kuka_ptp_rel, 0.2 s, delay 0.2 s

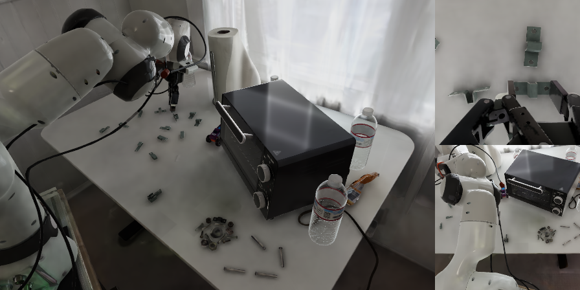R joints 15 73 45 -60 -35 111 70, 528 503 20, -25 7 -97, 30 95 -1, 46. Camera 190 -541 647, 35 70 -62, 86 -51 -9

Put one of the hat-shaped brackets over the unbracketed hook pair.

PTP_REL {A1 0.00, A2 -0.03, A3 -0.04, A4 -0.05, A5 0.04, A6 0.03, A7 0.00}
GRIP(46.0)
